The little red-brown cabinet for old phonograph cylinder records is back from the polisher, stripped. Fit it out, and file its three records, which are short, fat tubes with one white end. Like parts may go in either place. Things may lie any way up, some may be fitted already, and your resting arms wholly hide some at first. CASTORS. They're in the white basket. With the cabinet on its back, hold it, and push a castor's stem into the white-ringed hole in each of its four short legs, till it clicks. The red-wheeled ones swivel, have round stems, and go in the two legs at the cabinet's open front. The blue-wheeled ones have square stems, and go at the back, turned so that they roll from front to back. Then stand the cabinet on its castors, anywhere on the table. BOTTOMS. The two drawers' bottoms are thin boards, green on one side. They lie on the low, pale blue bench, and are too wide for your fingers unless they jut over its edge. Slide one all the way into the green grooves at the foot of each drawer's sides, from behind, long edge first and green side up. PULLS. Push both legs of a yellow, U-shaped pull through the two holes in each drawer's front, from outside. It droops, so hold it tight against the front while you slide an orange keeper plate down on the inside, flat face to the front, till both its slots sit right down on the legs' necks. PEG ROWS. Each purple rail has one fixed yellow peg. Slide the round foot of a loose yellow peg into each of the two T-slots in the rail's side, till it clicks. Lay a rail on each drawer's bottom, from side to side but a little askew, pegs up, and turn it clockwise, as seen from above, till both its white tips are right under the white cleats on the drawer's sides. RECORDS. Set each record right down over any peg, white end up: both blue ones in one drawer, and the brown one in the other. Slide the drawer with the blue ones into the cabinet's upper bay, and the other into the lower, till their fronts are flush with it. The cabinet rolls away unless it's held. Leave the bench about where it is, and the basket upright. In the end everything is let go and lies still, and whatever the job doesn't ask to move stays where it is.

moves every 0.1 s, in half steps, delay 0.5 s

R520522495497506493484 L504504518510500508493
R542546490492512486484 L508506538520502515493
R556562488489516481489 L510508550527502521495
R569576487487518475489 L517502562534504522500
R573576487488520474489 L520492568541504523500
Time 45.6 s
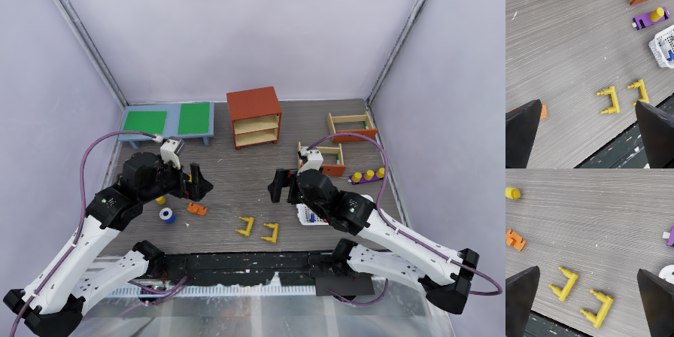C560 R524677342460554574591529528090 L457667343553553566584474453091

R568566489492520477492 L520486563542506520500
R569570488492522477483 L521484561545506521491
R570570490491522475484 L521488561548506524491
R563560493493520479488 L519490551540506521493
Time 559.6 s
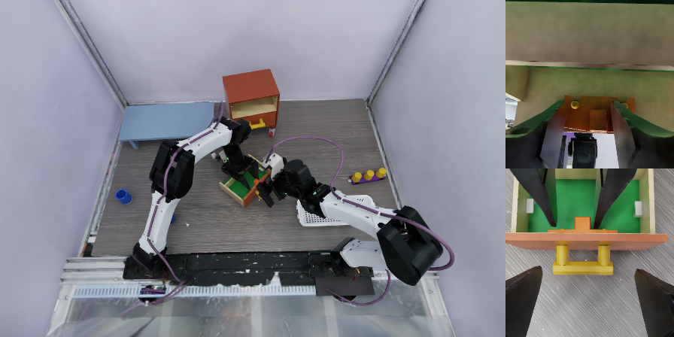C560 R513706358440560553563495577084 L492720366525591467571506570045

R594518466461508482492 L473442514509502500500
R594520464459508483492 L464450516513504501500
R588520462458506484494 L458458519517506503500
R588522462458508486494 L433468517523508507505
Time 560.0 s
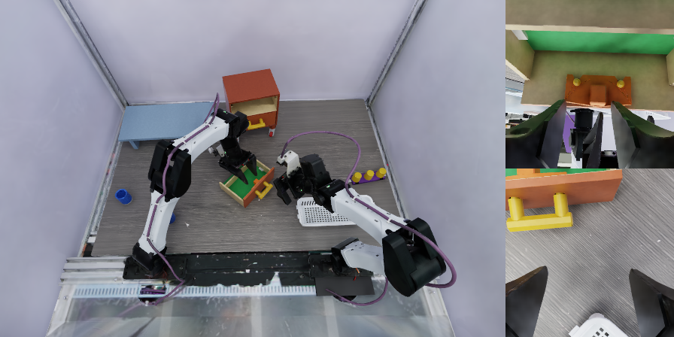C560 R529709359451571550569498572073 L491713368525591467571506570045

R584520462457508487494 L411480512525508513505
R581518461457510489500 L391492507528510518500
R555518456462504493500 L416496514526508514500
R554516454463506495492 L418504522529510515505
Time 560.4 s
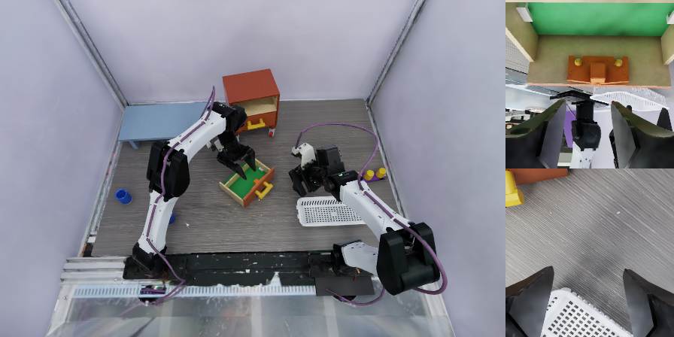C560 R543707363460577549576498565064 L489706369526591469572504569045

R557514457461508496492 L416510523529512515505
R570510466460512494494 L401516519531512519500
R580510468460514494494 L390508519532510518500
R578512465457514493495 L390502519532510518500
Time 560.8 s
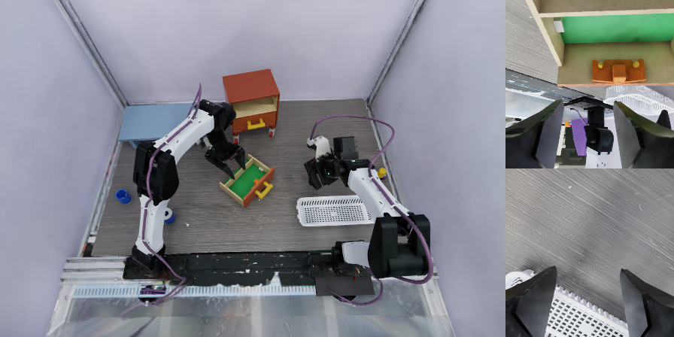C560 R557706367469583546582498558058 L478703368521594474574502568049

R577512461457516493500 L389500517532512518500
R549512454461510496500 L419504519525510517500
R550512451461510496495 L418508517523510518507
R553510452461512496495 L415508516524510520507
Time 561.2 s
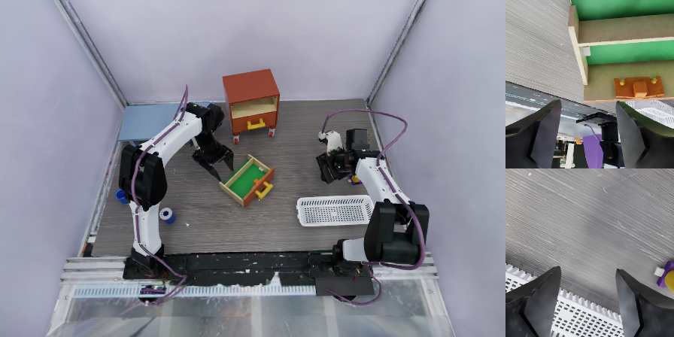C560 R568706371476587543586498552049 L467704367514597482576501564054

R568508461458516495500 L397510509525510522505
R550510455462512498500 L414504515522508519500
R540510449462510498500 L413500517523508518500
R533510446461508500500 L412504518524510520500
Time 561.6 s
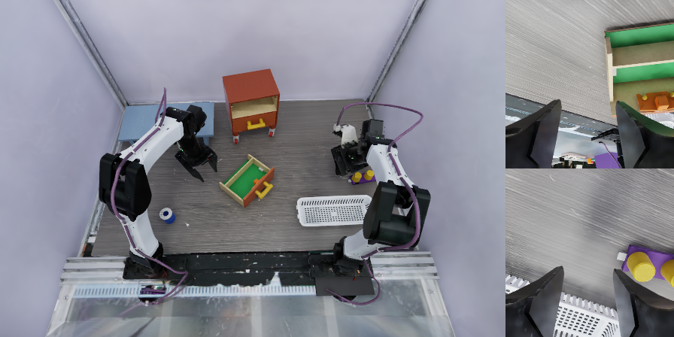C560 R581706374483590539590498544045 L454702366509599492578498562055

R539506451461510500500 L395510510523510522500
R526508451464508503500 L415504512520508520500
R525510445464510503500 L415500516522510519507
R518508443464508503500 L411504516522512521507
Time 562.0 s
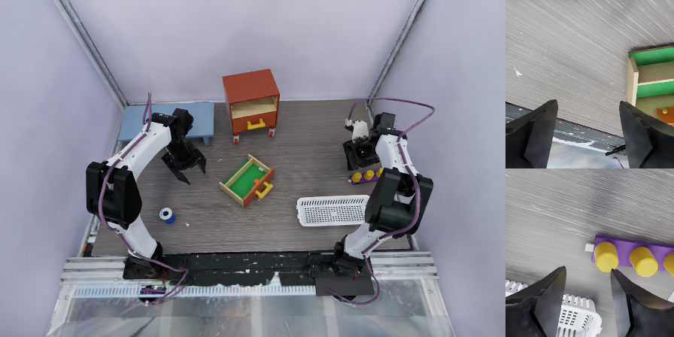C560 R592705378490593535593496536040 L443703365503600499580499560060

R523504450464510503500 L394508508523510522505
R524506452464508503500 L385504508524508524505
R522508446465510505500 L384500511527508525505
R518506443465508505500 L385500513525510526500
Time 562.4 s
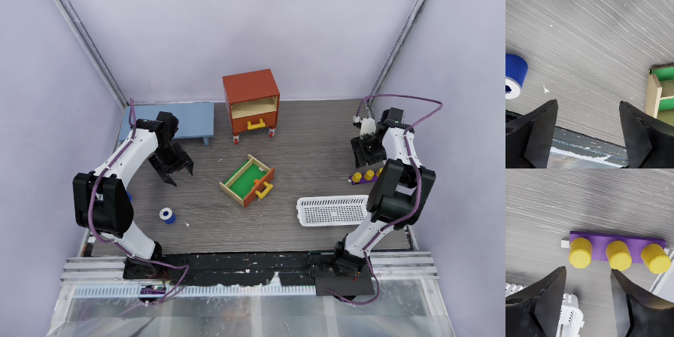C560 R600705380494595531595495532040 L431703364498600505582499557061

R509506443466506507500 L385504508523510527500
R504504446468506506500 L385504508522510525500
R499506445468504506500 L387502507522508525500
R494506443468504508500 L384500506523508527500
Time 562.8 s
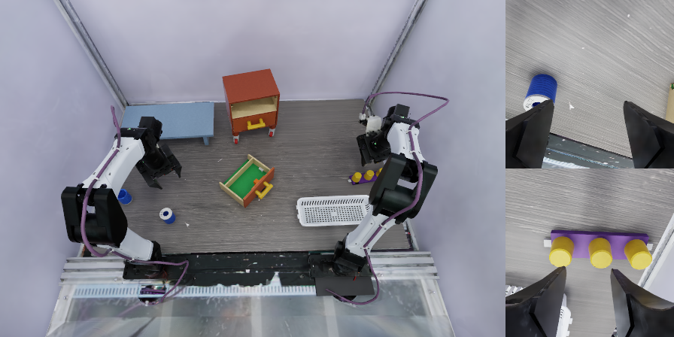C560 R606705382498596528596494528040 L419703362493599513584499555070

R490506445471504509500 L386500505523510527500
R487506442471504509500 L393500507522510525500
R484506441472502511500 L415498512518510520500
R481506443472502511500 L428498515517508519500
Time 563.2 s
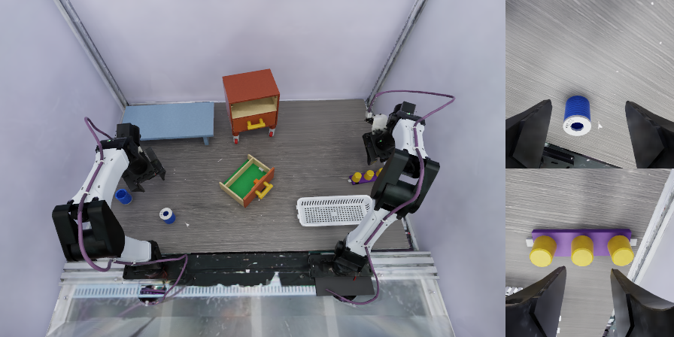C560 R611705383500597526597493525040 L404704359486597521584500554072

R479506444474502510500 L439498516516508515500
R478508442474500510500 L440500512515504513500
R478508442474500510500 L444496512513504514500
R477506445474500510500 L449496514512504512500
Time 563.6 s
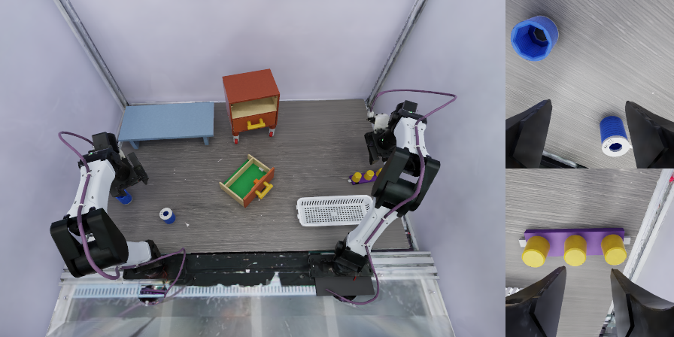C560 R613705384501597525597493523040 L390704356478593528585504553072

R480506450478500510500 L456496515512504512500
R481504458480500509500 L460496514511502510500
R485504467485500507500 L462496513509500511500
R488502474489500505500 L462496513509500511500
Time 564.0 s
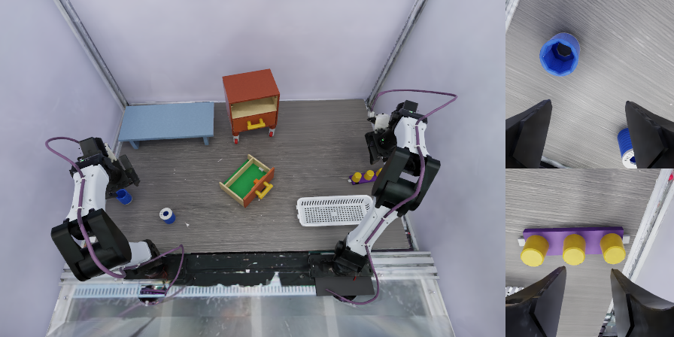C560 R613705383501597524597493523040 L383705355476591532586504552072

R493502484493500503500 L461496511509500511500
R496500491 L466496511509500509500
R498500496 L471496513509500509500
L476496515509500509500
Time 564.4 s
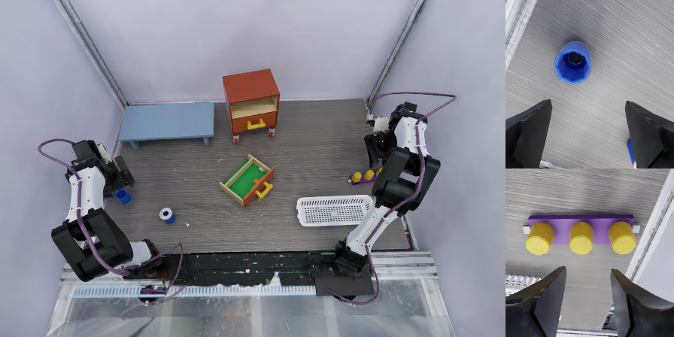C560 R612706380499598517597497523040 L379705355475590535586505551072

L478496514508500507500
L480496514508498507500
R502500504 L480494514508498507500
L481496511506498508500
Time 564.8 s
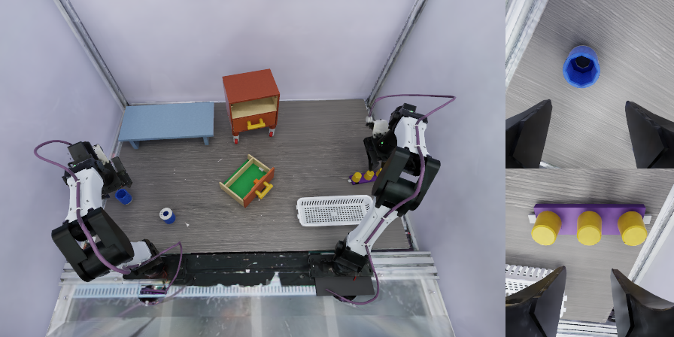C560 R611706377497599513597500523040 L377705354473590536586505551072

L486496508502500505500
L491498504
L494500501
L496500500
